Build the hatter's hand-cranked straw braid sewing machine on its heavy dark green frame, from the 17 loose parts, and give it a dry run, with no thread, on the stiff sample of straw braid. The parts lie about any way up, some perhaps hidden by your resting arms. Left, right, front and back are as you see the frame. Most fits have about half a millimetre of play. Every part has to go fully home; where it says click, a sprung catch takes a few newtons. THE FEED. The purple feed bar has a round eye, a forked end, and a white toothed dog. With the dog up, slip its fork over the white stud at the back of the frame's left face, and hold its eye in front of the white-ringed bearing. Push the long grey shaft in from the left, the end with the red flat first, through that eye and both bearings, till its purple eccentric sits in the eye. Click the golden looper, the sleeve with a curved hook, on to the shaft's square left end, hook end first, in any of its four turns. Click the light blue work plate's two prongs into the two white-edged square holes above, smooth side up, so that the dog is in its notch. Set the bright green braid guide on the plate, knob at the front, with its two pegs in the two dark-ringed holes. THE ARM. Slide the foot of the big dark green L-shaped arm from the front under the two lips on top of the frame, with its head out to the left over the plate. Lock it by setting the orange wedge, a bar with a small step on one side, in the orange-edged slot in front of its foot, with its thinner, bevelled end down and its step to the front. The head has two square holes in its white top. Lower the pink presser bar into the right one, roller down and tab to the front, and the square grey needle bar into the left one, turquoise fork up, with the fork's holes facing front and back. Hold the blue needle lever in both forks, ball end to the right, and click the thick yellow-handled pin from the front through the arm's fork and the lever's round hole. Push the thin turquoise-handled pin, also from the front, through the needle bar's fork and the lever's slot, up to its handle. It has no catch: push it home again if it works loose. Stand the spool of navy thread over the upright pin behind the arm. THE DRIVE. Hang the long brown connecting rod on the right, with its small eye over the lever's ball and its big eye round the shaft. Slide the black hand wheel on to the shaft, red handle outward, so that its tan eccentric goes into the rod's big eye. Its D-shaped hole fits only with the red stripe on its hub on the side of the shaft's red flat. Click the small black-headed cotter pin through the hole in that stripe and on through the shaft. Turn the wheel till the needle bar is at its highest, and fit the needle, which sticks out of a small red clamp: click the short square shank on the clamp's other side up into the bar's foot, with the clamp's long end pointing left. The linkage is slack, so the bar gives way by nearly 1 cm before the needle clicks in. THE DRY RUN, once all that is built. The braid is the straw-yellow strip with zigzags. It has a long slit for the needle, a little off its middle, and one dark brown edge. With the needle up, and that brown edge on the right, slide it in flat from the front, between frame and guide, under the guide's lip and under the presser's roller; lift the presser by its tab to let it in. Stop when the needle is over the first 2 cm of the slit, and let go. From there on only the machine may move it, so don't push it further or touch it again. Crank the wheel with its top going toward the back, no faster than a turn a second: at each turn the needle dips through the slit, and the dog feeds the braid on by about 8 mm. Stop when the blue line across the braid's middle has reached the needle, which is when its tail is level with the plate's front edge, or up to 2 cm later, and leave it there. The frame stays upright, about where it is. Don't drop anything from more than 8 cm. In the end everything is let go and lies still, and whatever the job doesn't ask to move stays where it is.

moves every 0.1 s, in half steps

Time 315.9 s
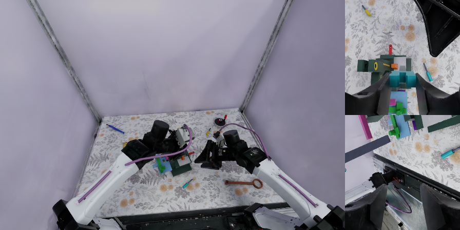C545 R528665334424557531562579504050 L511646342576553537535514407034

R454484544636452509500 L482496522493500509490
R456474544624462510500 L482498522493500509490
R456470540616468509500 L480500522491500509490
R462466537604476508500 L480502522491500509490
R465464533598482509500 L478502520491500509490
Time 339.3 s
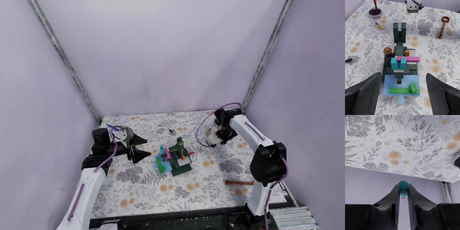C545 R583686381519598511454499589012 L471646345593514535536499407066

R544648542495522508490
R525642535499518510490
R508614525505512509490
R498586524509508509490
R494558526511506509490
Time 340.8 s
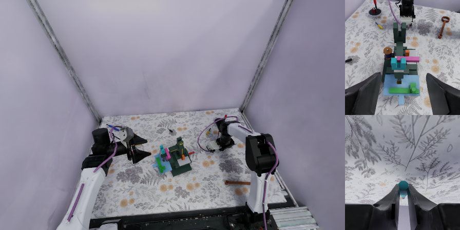C545 R588713385516598508463499593013 L471646345593514535536499407066

hold
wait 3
R500506500
R500512500
R500510500
R500514500
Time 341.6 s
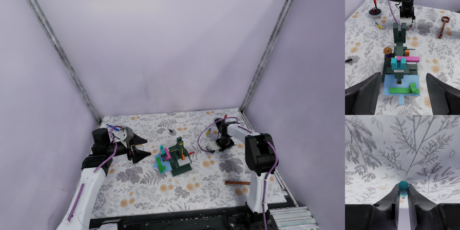C545 R588715385515599507464499593013 L471646345593514535536499407066

R500514502
R500512502
R500508502
hold
hold
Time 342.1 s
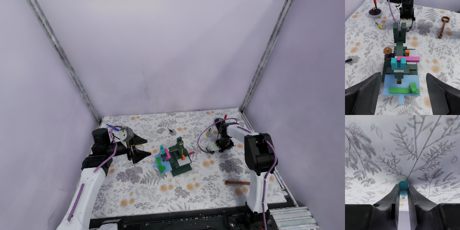C545 R588717385515599507464499593013 L471646345593514535536499407066

hold
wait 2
R500498502500500498528 L494506522494490503500
R500498502500498498528 L490510541485482505500
R500498502500500498525 L471524590469460509500
L453534632455440512500
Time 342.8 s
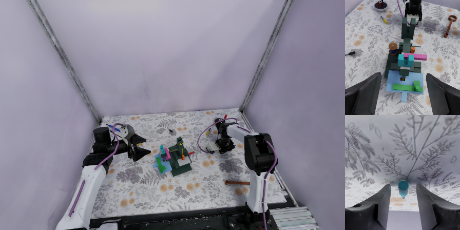C545 R588717385515599507464499593039 L469649351588519543544493411066

R498490500 L436542661448424515467
R494482499500498500500 L428552668444414515467
R494470497 L416558665446406515476
R492458497 L406562660448400515500
R492444499 L397568653454394514500
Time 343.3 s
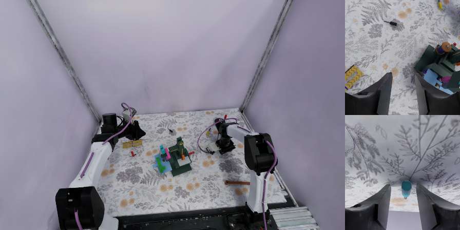C545 R588717384516599505464501593039 L456661381557546568582474448034

R490430501 L390570646460390516500
R461404508523514514500 L380574637468384517500
R433384510540528528500 L375572633474380520500
R390368512561546554500 L364572622482376522500
R362364511575556577500 L359572613490372525500
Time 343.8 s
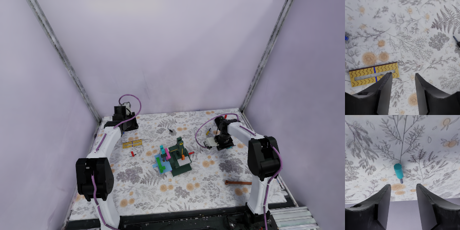C545 R581704384507598518476484596039 L436679405503567575597480514034

R345376501573560599500 L350576596501366532500
R335382502569560615500 L346578582510362539500
R328376496560550628500 L349574562520366546500
R325364485555540638500 L355566546527374551500
R328348468545524641500 L373552530526406543500
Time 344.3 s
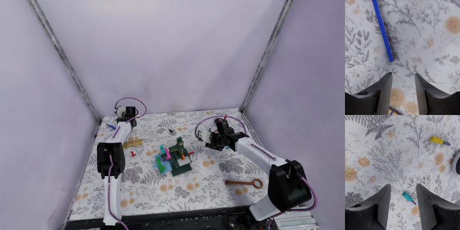C545 R556689377465577553528455584039 L412701419441560553567499575034

R336334452539512642500 L389536524523434534500
R348326431529496637500 L416512516520460522500
R360326410524482633500 L433490526523474516500
R380332388516470622500 L450474523521482512500
R398338374513462614500 L464470523519486510500
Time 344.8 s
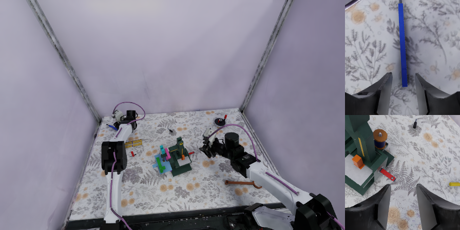C545 R534671361426532560556479580039 L402708420427553543552503585034

R421356378511460595500 L476474520515488507500
R441372386511460579500 L482480516513490507500
R460394410510466559500 L483482514511490507500
R473414427510470545500 L483486510509490507500
R481432450511480531500 L485488509509492507500
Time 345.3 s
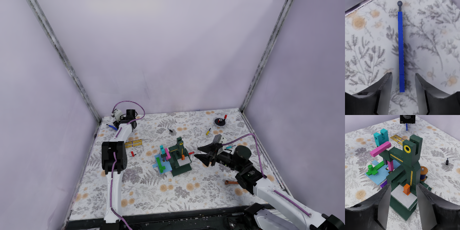C545 R526658345412501547547500588039 L401707422425550543550501586034

R487448467512486521500 L487490507508494505500
R490456477513490515500 L492492503504496502500
R494462483513492511500 L494496499
R495464485513494509500
R495468485513494509500 L498504498
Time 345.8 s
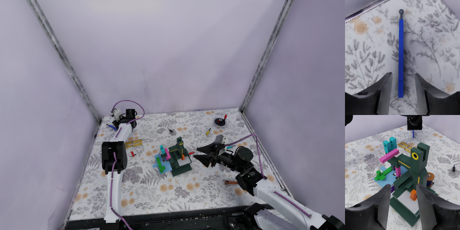C545 R525655343410496543543501590039 L399705422423547543548499588034

R497472488511496507500 L500504498
R499478492510498505500 L502504498
R498488496506498503500 L504504498
L504504498
L502504498
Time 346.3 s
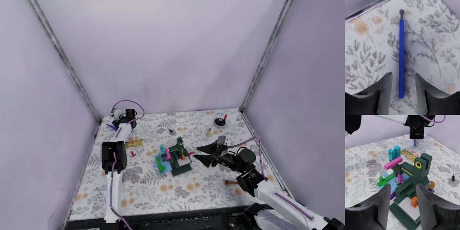C545 R525651341409490541541498591039 L399705422423547543548499588034

R500506502 L502504498
R500508502 L502502498
R500508502
R500508502
R500508502
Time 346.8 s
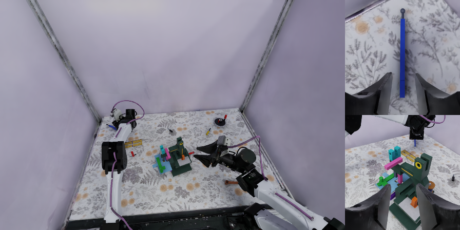C545 R525651341409490540541497591039 L399705422423547542548499588034

R500508502
R500506502
R500506502
R500504502
R500504502
hold
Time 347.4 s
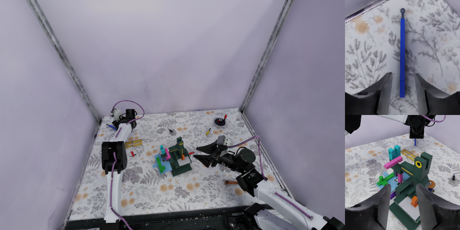C545 R524651341409491541541498591039 L399705422423547542548499588034

hold
hold
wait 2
L487514507
L475524512
L473528513
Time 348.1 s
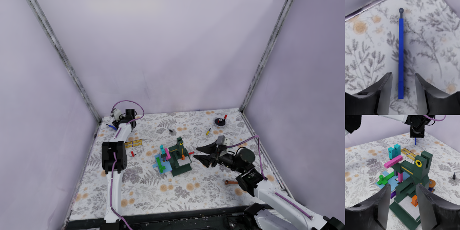C545 R524652341409492541541498591039 L398707423423548543548499588034

L469532513
L471526513
L478516518504500500500
L482510518
L484508517
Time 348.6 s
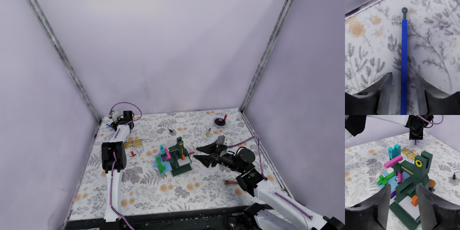C545 R524652341409492541541498591039 L394712424423549541547499588034

L487508511
L485508511
L485510511
L485510513
L487506511
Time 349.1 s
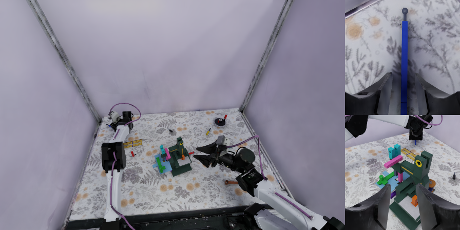C545 R524652341409492541541498591039 L392714425423549541547499588034

L491502509
L493500507
L495500506
L495500508
L495500506
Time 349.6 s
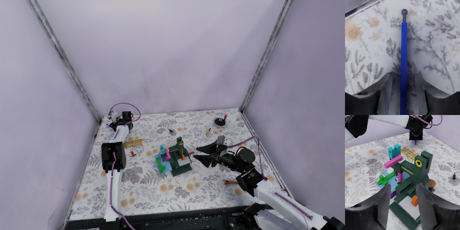C545 R524652341409492541541498591039 L392714426423549542547499588034

L495500506
L496500504
hold
hold
hold
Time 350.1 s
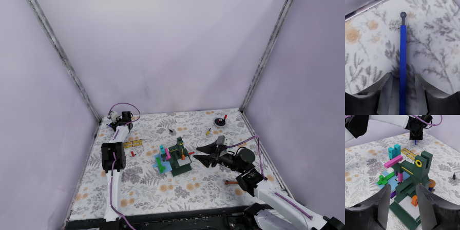C545 R524652341409492541541498591039 L391714426423548542547498588034

hold
L500500498500500500466
L500500498500500500466
L500500498500500500477
L500502498500500500492
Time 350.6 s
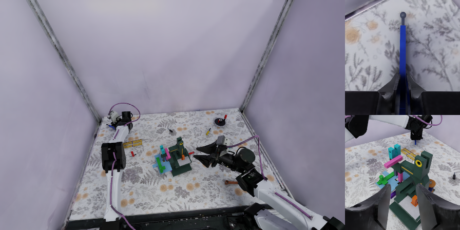C545 R524652341409492541541498591039 L391714426423548543548498588008

L500500498500500500492
L500500498500500500492
hold
hold
L500502496
L500502496
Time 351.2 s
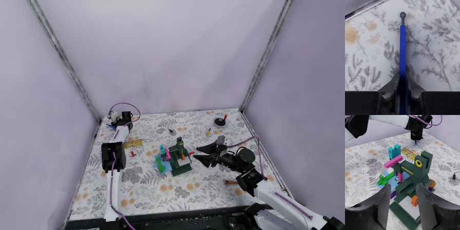C545 R524652341409492541541498591039 L391714427423547543548498588008

L500502496
L501502494
L501502494
L501502494
L501502494
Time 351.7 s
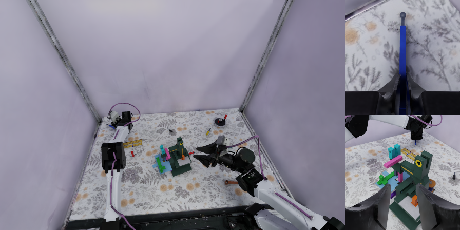C545 R524652341409492541541498591039 L391714427423547543548497588008

L501502494
L501502494
L501502494
L501502494
L500502496
L500502496
L500502496
L500502496
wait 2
L500490498
L500478498
L508456501500502500492
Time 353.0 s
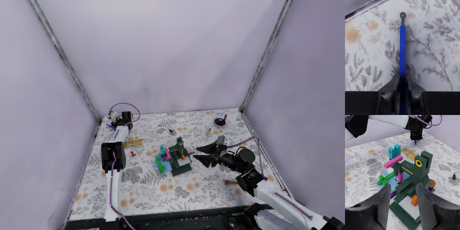C545 R524652341409492541541498591039 L391714426423548542548499588008

L518432506500506500492
L559402518499528494492
L601374532499550488492
L641348538504570482492
L675330541508584481492
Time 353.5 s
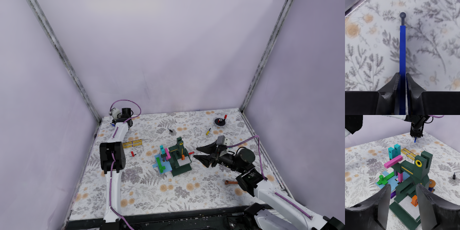C545 R524652341409492541541498591039 L401706424435558549562504578008

L690334530510592483492
L691350518510596483492
L685370500509596487492
L682378487511596487492
L679378473515598489492
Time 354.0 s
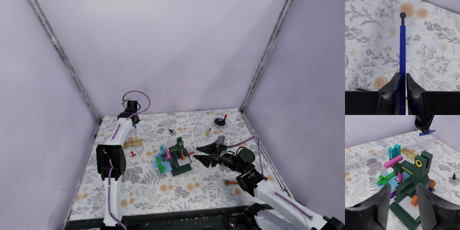C545 R524652341409492541541498591039 L432686421474567570593496537008

L682370465521600488492
L681364451525600488492
L678362443531600489492
L672366428533600489492
L669372418535600489492
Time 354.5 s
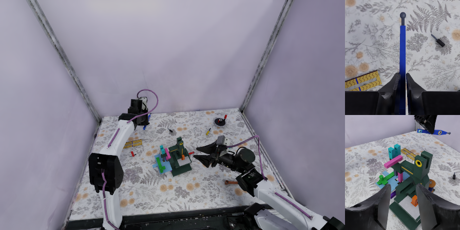C545 R524652341409492541541498591039 L460671406519566573598488485008

L662376407539600488492
L655380396542598486492
L648386382546598484492
L640386377550598481492
L631392370552598479492
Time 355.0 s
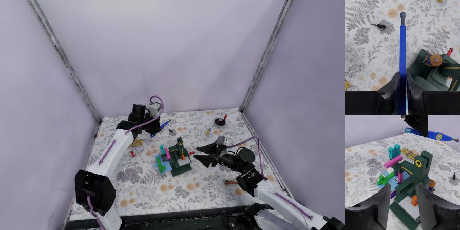C545 R524652341409492541541498591039 L483659381558557558577485438008

L623392369557598475492
L606410381555588475492
L590426394553578475492
L568448436546556478492
L551466471538540482492
